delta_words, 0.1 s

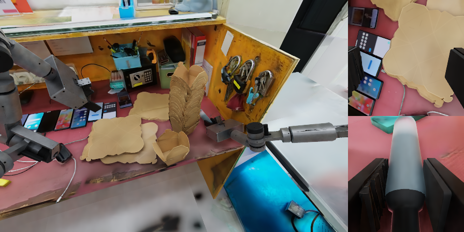R 191 586 538, -35 47 81, 92 0 40, 29. L -301 356 436, 18 88 43, 53 28 -80, 72. Base. Head 0 45. Camera 610, 0 71 71, 100 -1 0

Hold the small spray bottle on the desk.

R left 7 near 11 cw 2 close 11 L right 0 tipaway 0 B500500500
